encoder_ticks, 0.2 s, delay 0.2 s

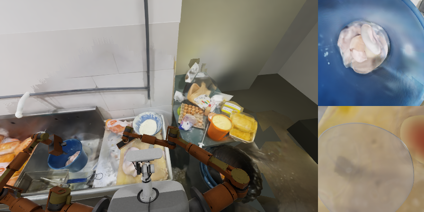R joints 28 110 22 -35 41 76 41, 491 214 60, 33 16 -93, 50 -86 3, 83. L joints 8 9 -53 -76 -90 81 58, 484 747 91, 8 -14 -99, -92 -40 -2, 84. Camera -60 -57 1151, 66 -4 -75, -10 -99 -3
2370,3301,2303,1648,2511,2913,2510,83,2138,2148,1446,1179,1023,2964,2706,84

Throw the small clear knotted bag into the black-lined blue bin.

2366,3310,2307,1675,2507,2896,2500,84,2138,2148,1446,1179,1023,2964,2706,84
